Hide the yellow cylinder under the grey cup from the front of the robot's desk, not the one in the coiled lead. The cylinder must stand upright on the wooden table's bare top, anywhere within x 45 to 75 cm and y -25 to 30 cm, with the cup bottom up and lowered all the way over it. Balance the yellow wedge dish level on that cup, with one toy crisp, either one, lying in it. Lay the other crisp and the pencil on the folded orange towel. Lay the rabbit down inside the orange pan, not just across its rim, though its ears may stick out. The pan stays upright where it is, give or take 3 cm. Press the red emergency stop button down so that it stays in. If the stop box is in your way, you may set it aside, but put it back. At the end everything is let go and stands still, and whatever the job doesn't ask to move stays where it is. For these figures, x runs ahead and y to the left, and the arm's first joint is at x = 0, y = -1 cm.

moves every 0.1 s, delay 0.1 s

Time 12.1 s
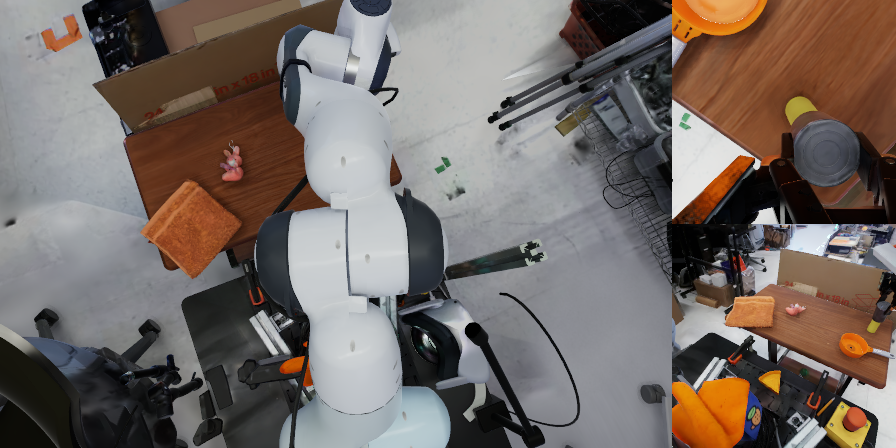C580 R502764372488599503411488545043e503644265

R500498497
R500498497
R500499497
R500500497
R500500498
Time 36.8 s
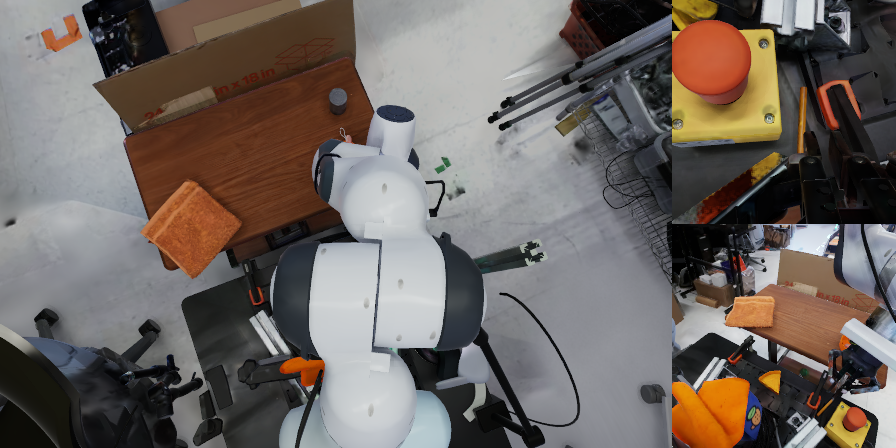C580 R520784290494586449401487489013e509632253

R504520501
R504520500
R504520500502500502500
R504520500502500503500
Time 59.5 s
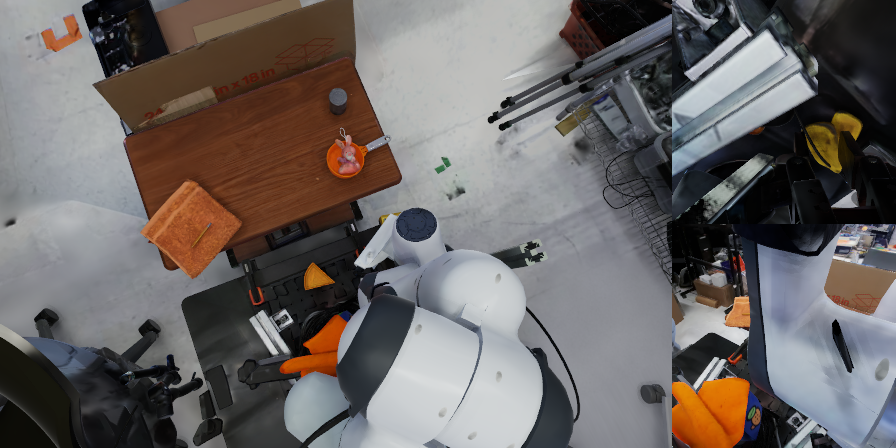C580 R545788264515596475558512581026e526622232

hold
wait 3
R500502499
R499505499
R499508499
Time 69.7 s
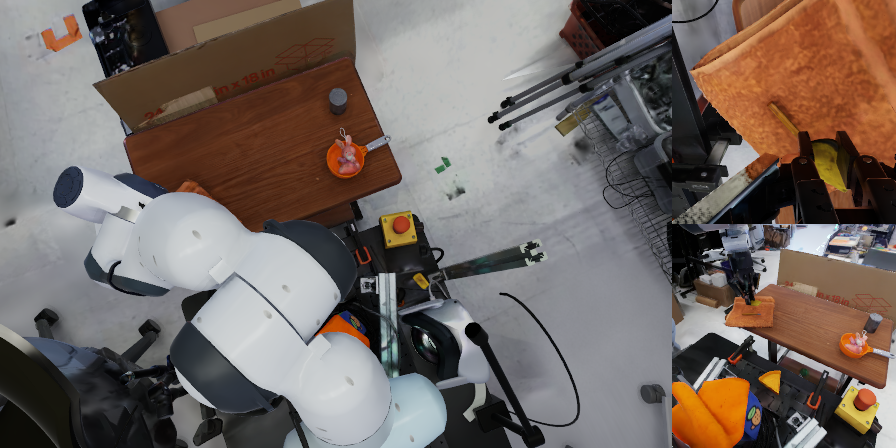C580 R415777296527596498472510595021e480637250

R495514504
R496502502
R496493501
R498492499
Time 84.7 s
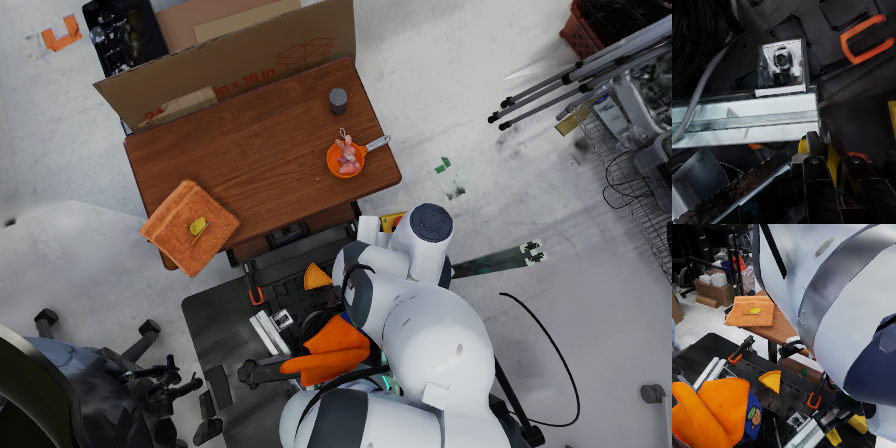C580 R528774271495599484487515598009e516616214

R478490498498437510491
R477490499498437510491
R476490500498436510491
R475490501498436509491
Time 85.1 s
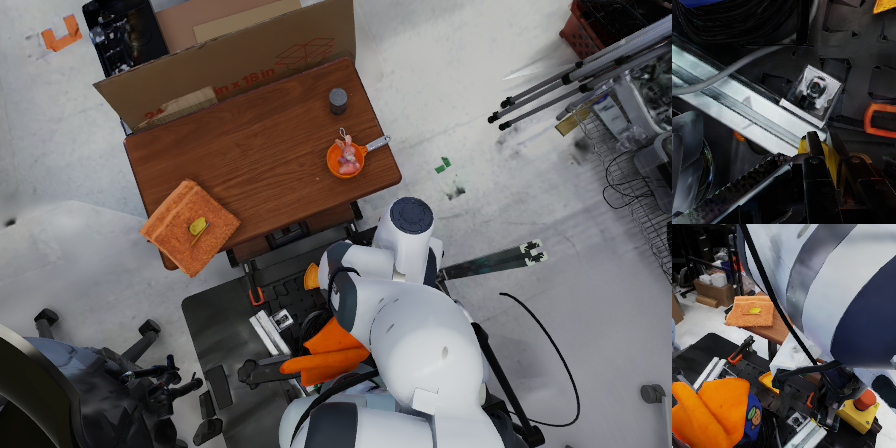C580 R522774269496598480435513575009e516616213

R475489501498436511491
R475489502498437512491
R475490502497437514491
R475490503497437515491
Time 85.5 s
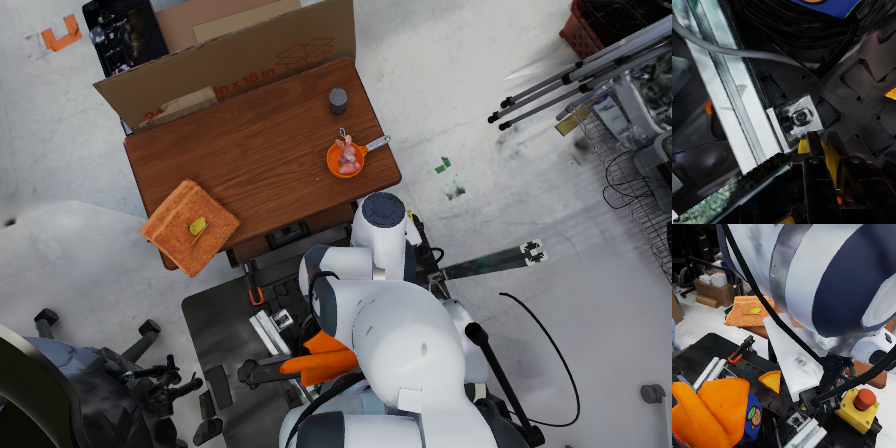C580 R513774267499597476402503519009e515616213

R475492504496438516491
R475493504496438516491
R476495505496438516491
R477497505495438516491
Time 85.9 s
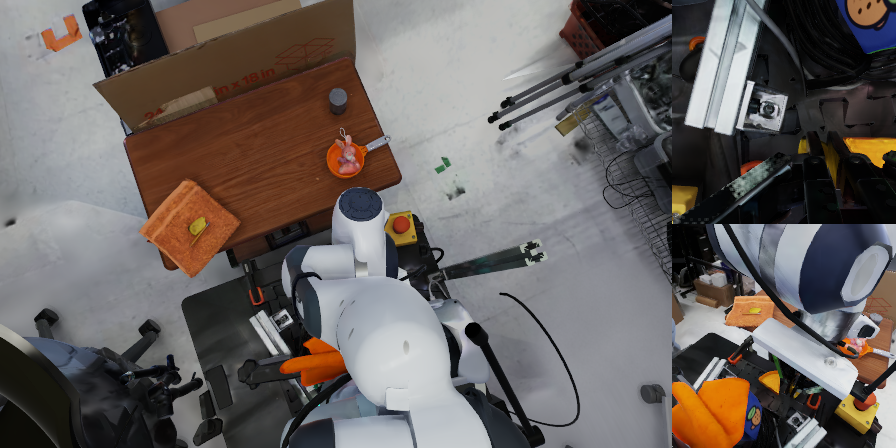C580 R506773266499596473411487456009e514616214

R471502504498439514491
R465506504500440512491
R463512504504450508491
R463518506508458506491
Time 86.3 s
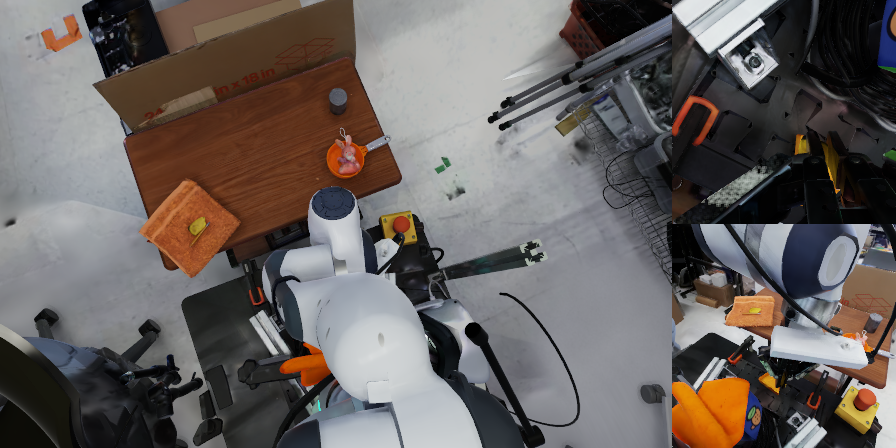C580 R497774265503596472454477414009e511616216

R474515505507474503491
R485510504505485501491
R493504506503493500491
R496500509502497500491
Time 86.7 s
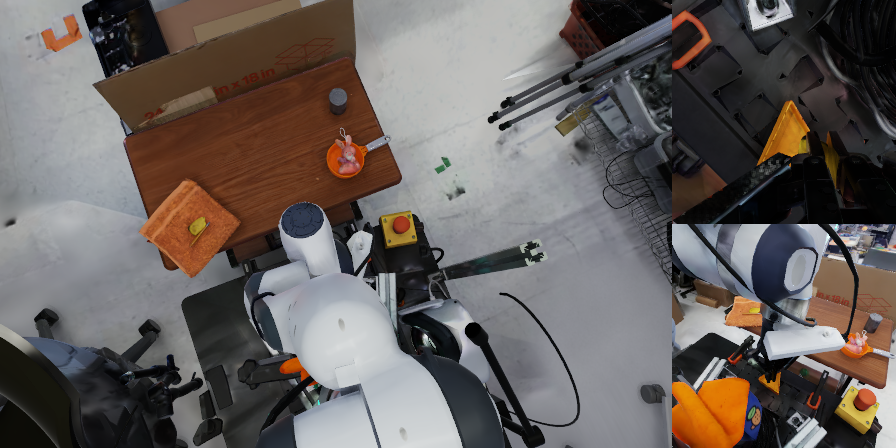C580 R491778264506597477474480406009e508617219

R497498509
R497498509
R497498509
R498499507
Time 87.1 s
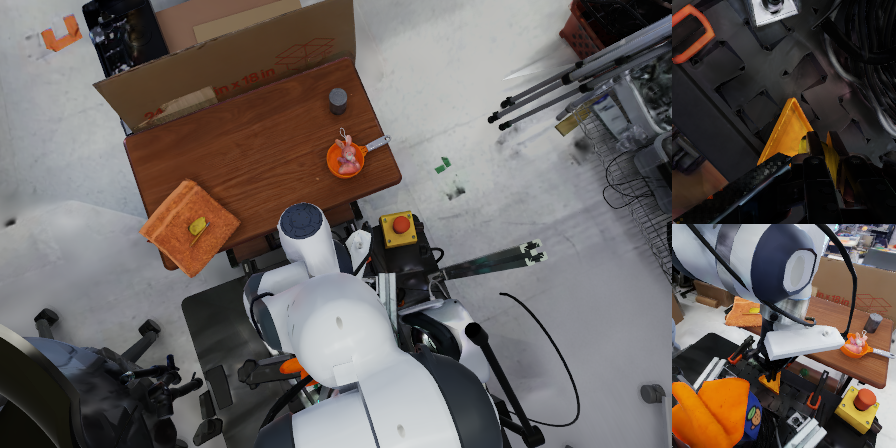C580 R491778265506597478475480405009e508617219

R500499505
R501500503
R502501501
R502501500
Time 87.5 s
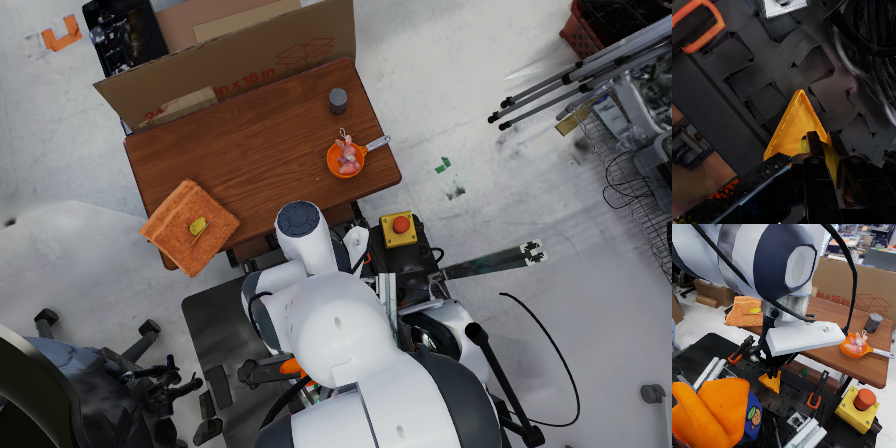C580 R490778267506598479476481405009e508617220

hold
hold
hold
hold
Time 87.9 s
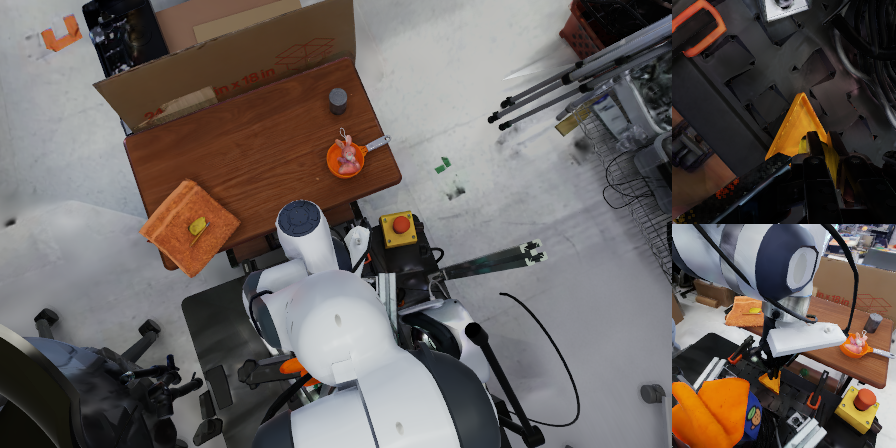C580 R491778266506598479475481405009e507617220

hold
hold
hold
R500502500
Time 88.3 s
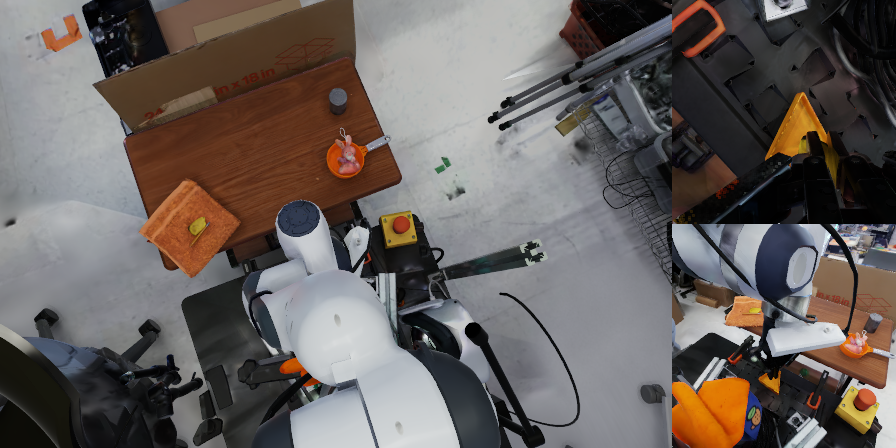C580 R491778266507598479475481405009e507617221

R500505499
R500508499
R500509500
R500510500
R500511500
R500511501
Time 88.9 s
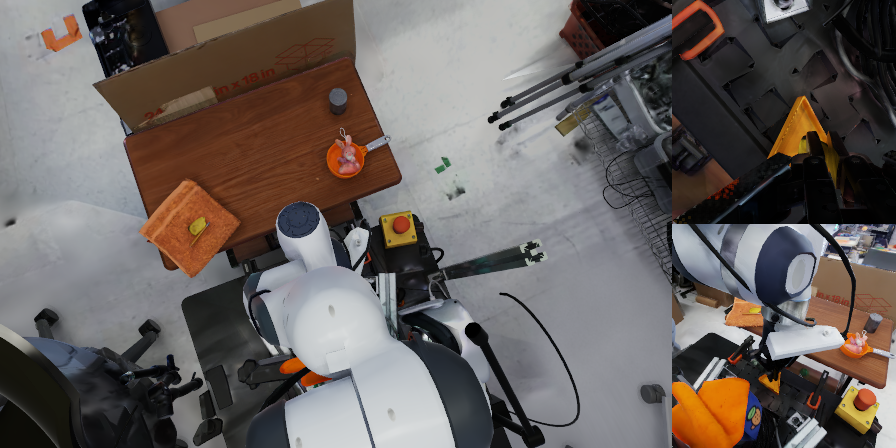C580 R491780266507597479475481405009e506618223

R499509501
R499510501
R498510500
R498511500
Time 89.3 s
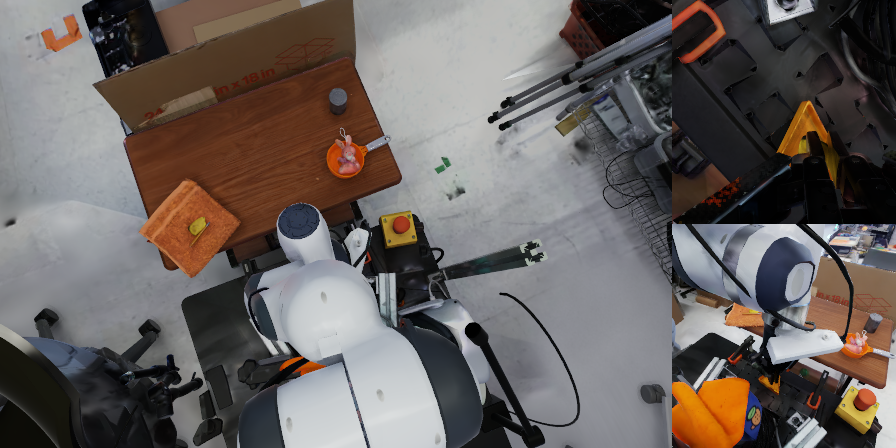C580 R492783266508597479475482405009e504619226

R498510500
R498507500
R497504500
R497502500
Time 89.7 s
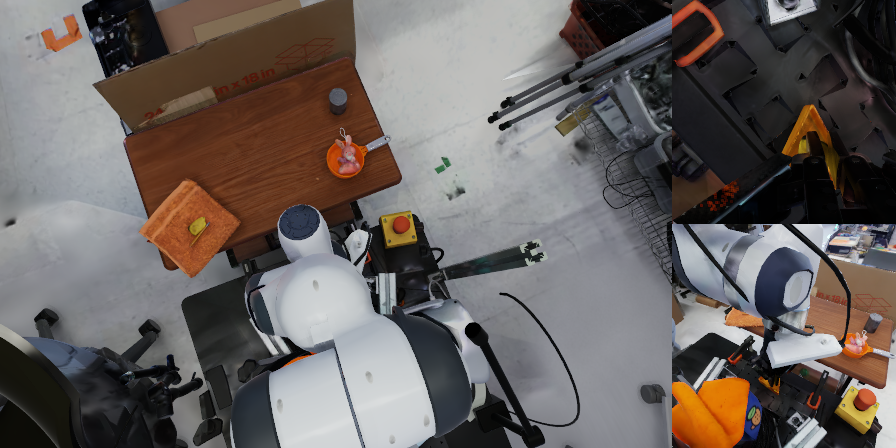C580 R492785266508597479474482405009e502619228

R496501500
R496501500
R497501500
R498501499
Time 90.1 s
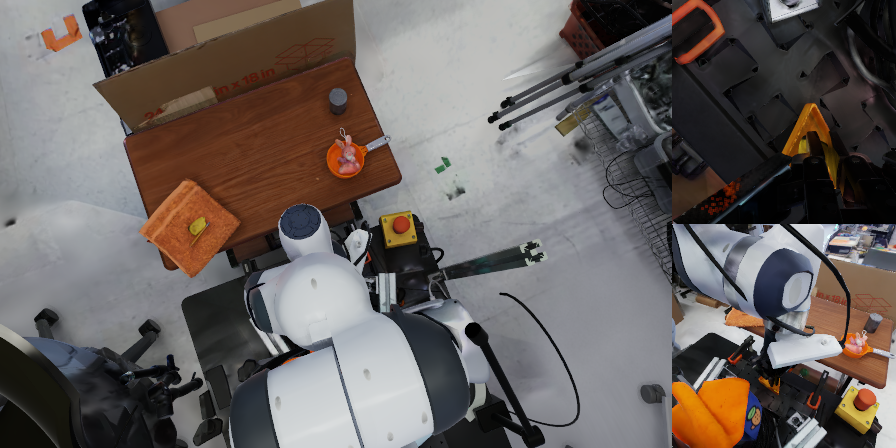C580 R491785266507598479475481405009e502620229

hold
hold
hold
hold
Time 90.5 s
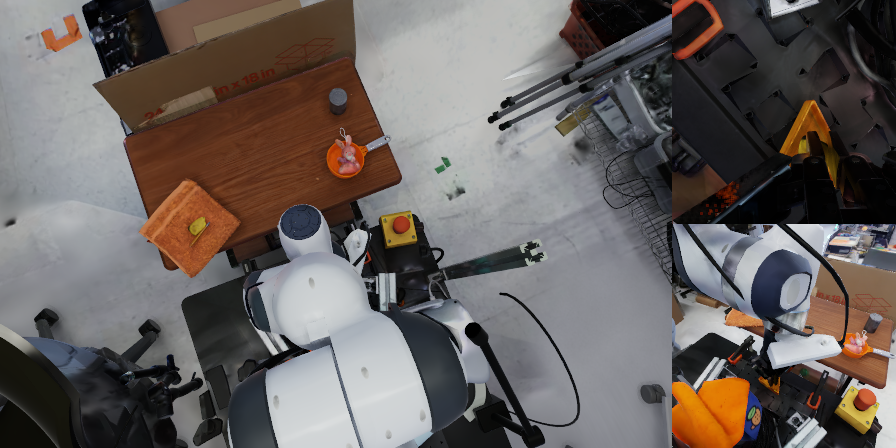C580 R491785266507598479475481405009e502620229

hold
hold
R501500500500501500514
R501500500500501500514
R501500500500501500514
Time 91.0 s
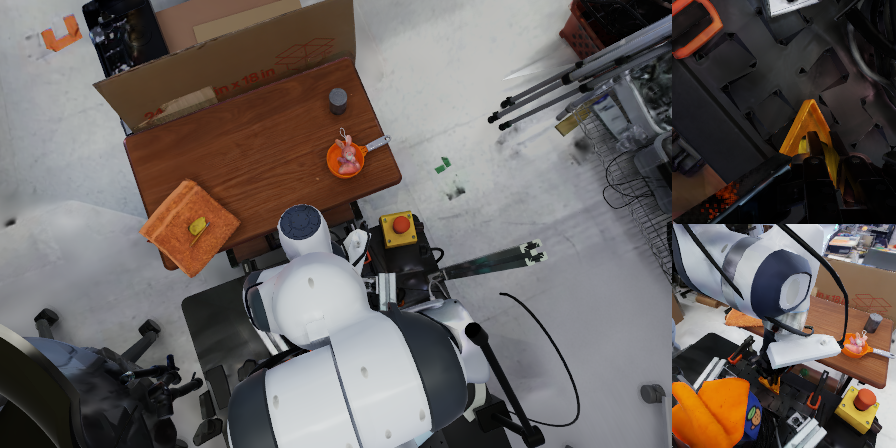C580 R491785266506598479475481405021e502620229

R501500500500501500505
hold
hold
hold
hold
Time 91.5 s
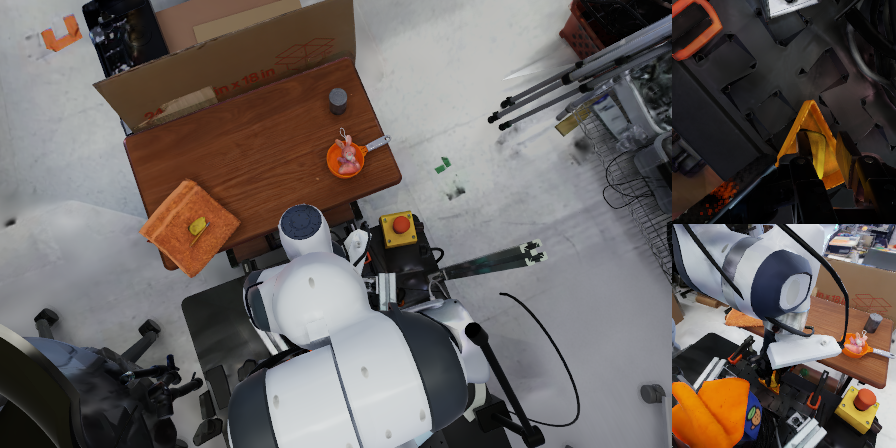C580 R491785266506598479474481405023e502620229

hold
hold
hold
R498489500502504499512
R497478500503509498512
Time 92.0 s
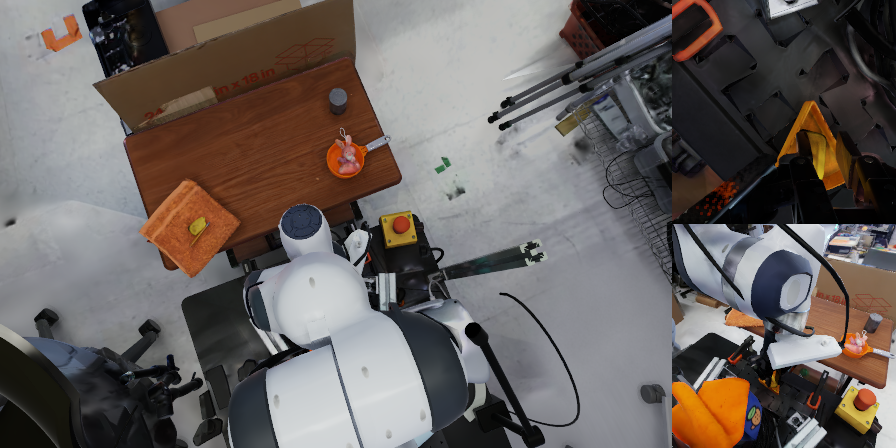C580 R491785266506598479474481405025e502619228

R493479500507523495540
R489481498510535492540
R490487495509537491540
R490492495508535491533
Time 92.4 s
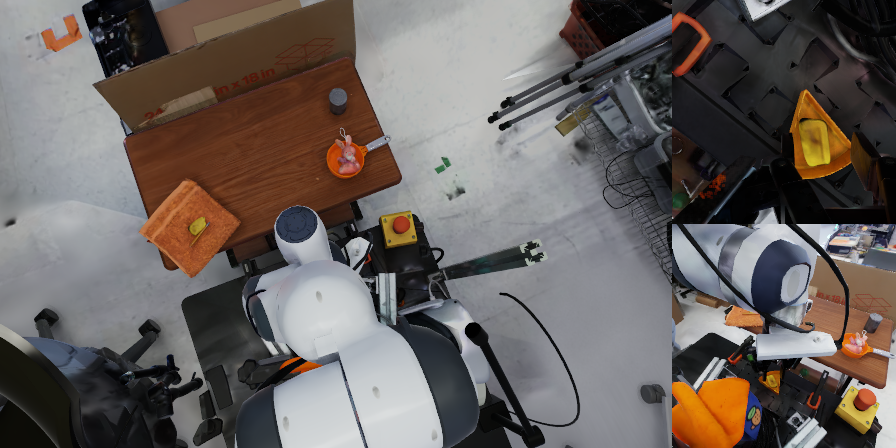C580 R488782267507598484448490415051e504618225

R494494497506523494524
R498495498504513496516
R501495499503506498507
R502495499502503499500
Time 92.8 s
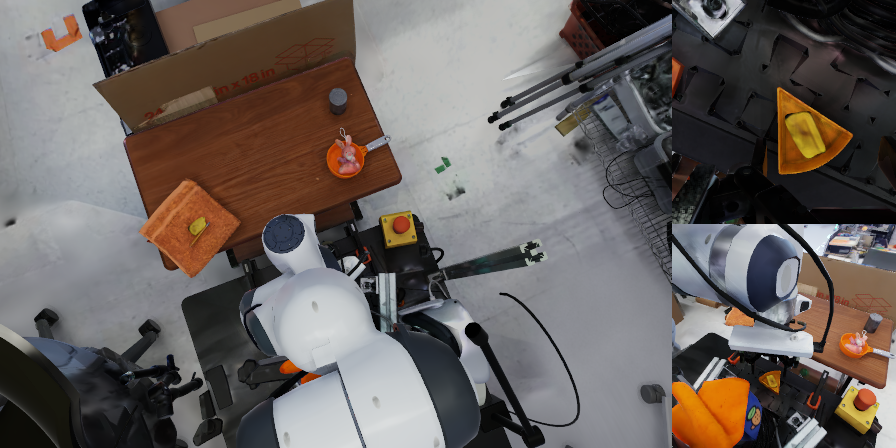C580 R487782267509599486432496427076e504618223

R502495499
R502495499
R502495499
R501496499
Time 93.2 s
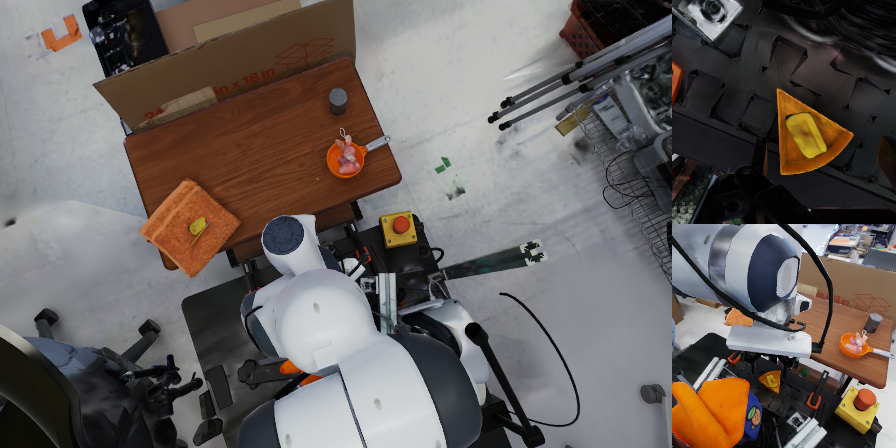C580 R487781266510599487431497427076e505618222

R501497499
hold
hold
hold
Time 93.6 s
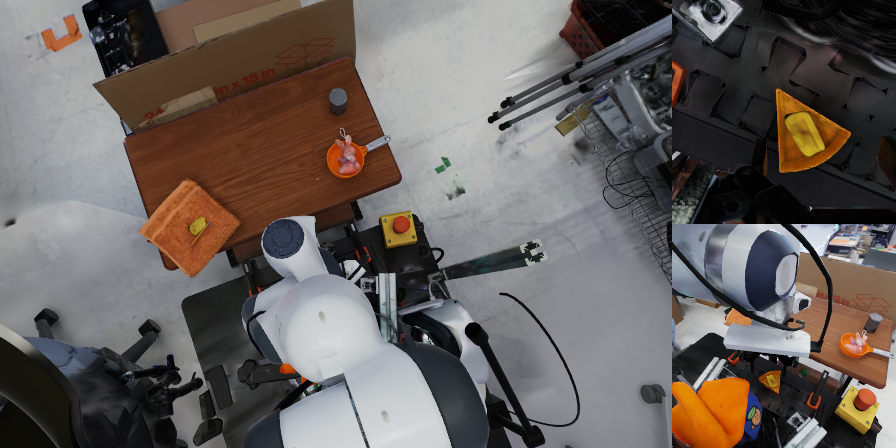C580 R487780266509599488431498428076e505617221

R502501501
R502501501
R502501501
hold
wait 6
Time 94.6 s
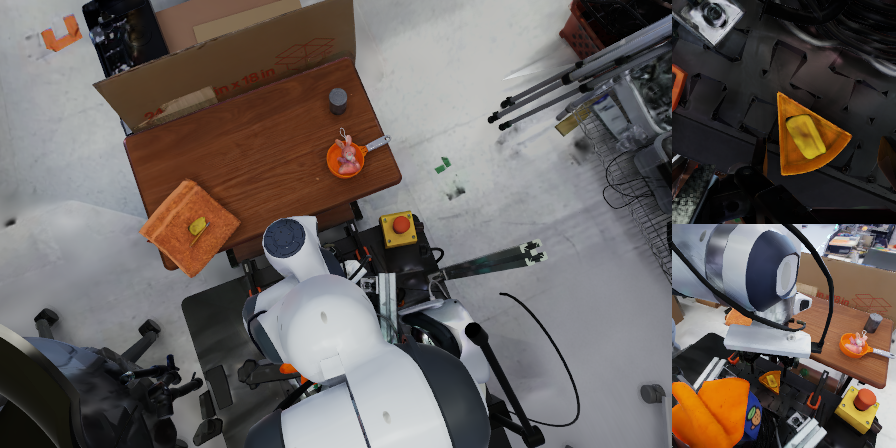C580 R487780266509599488431498428076e506617221

hold
hold
hold
hold
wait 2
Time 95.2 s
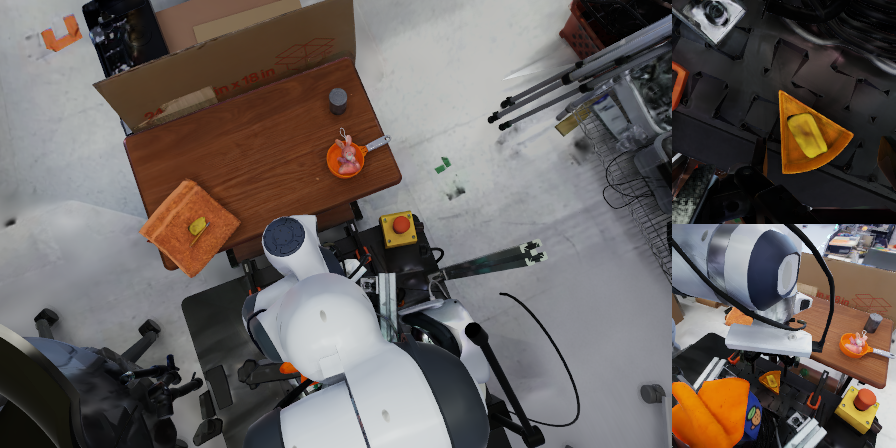C580 R487780266510599487431497427076e505617222

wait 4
R499510500
R499519500
R499525500
R499529501
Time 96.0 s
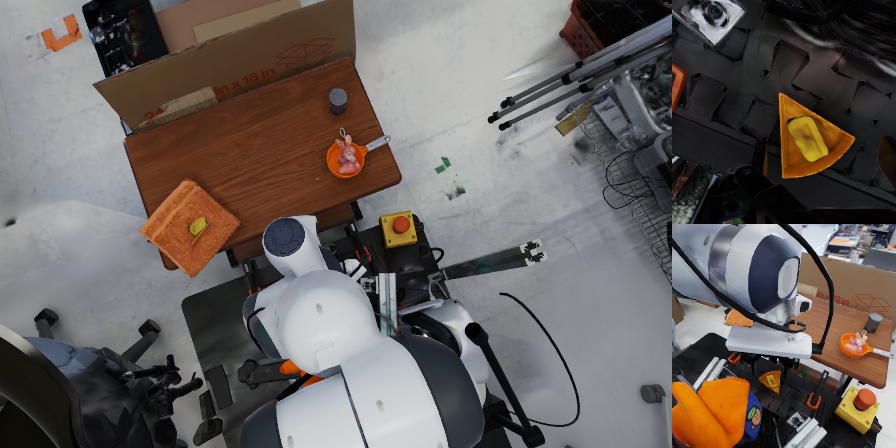C580 R488783266510599487431497427076e503619225

R498525501
R498521502
R497513503
R496508503
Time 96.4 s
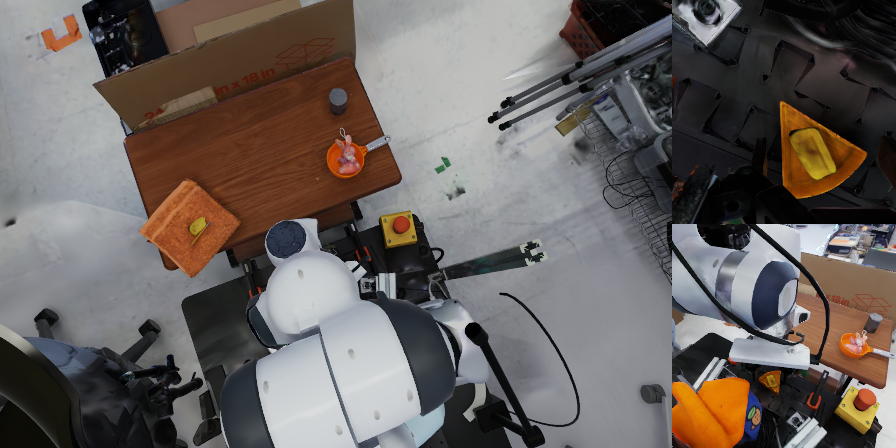C580 R488789266511598486432497427076e499621232

R496504502
R495502502
R495501501
R495501501
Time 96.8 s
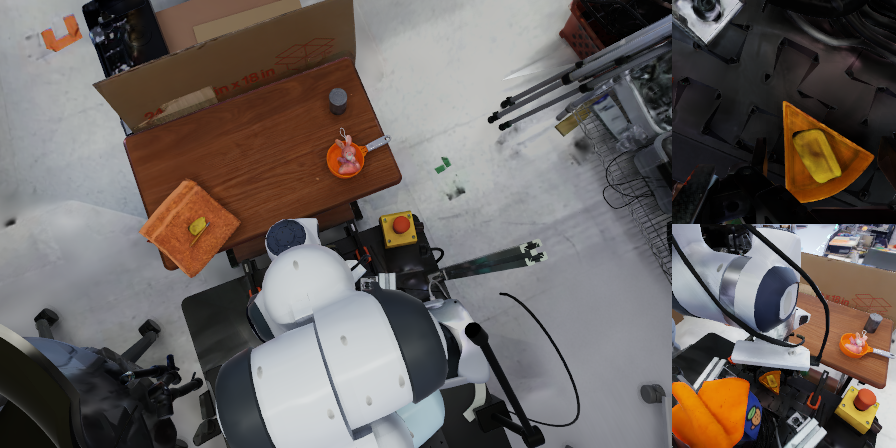C580 R488790266511598486432497427076e498622234

R496501500
R497501498
R498500497
R498500497
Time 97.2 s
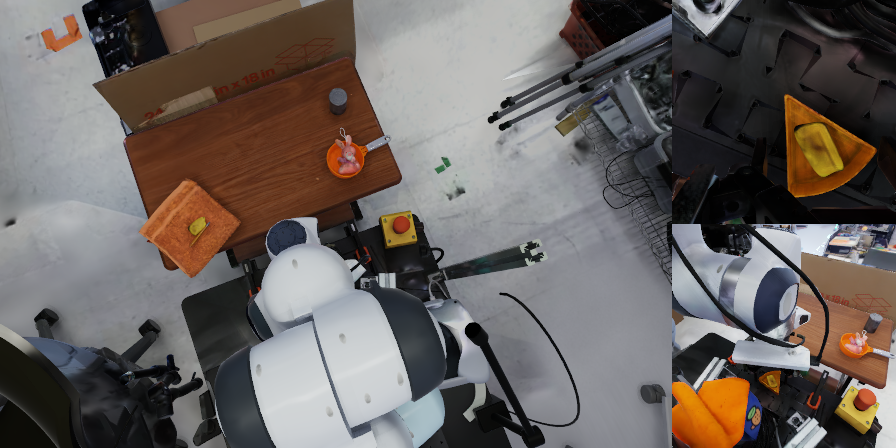C580 R488790267510599487431498427076e498622235

R499500497
R499499498
hold
hold
